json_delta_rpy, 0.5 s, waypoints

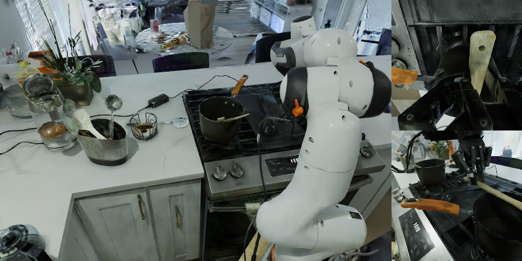R 218 -622 179, -24 -22 -94, 74 -68 -3, 23. Camera 8 440 758, 49 -61 -63, -78 -62 0

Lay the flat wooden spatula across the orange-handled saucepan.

{"arm": {"position": {"x": -3.7, "y": 6.8, "z": -20.1}, "rotation": {"roll": -1.4, "pitch": -1.0, "yaw": -0.1}, "grip": 0.00}}
